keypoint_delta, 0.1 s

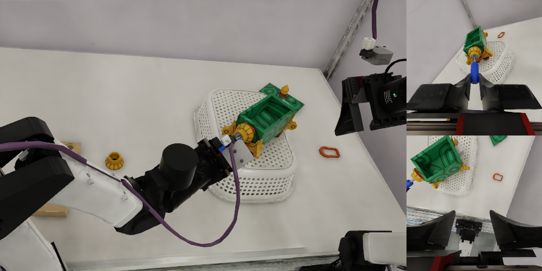R 413 464 537, -19 82 54, 94 0 33, 90. L 143 561 502, 65 4 76, 66 46 -59, 21. Camera 731, 14 71 69, 98 -19 0

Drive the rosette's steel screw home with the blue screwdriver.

R500500500496500498504501501 L503498499478488521511495489
